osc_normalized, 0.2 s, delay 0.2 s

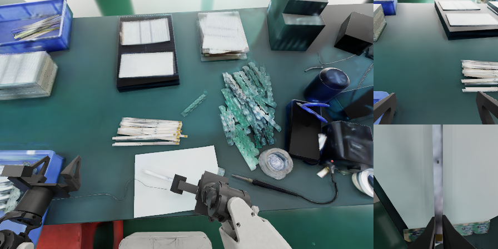R 377 -165 57, 18 13 -97, 94 -30 14, 8. L 451 234 134, 94 -3 -35, -3 -100 3, 89. Camera 333 -113 624, 42 0 -91, 0 -100 0

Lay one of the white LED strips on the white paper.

[-0.004, -0.003, -0.001, -0.001, -0.003, -0.001, 0.92, 0.000, 0.000, 0.000, 0.000, 0.000, 0.000, -0.98]
